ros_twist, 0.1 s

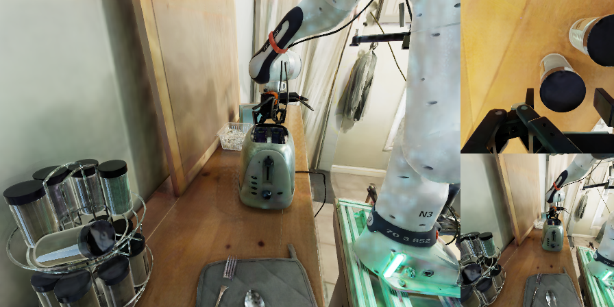R 385 -394 84, -1 0 -100, 86 51 -1, 66. Camera 247 516 416, 29 -85 -43, -95 -32 -2

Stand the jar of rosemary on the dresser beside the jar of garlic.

twist: {linear: {x: -0.009, y: 0.006, z: -0.003}, angular: {x: 0.00, y: 0.00, z: 0.00}}
gripper: {position: 0.066}
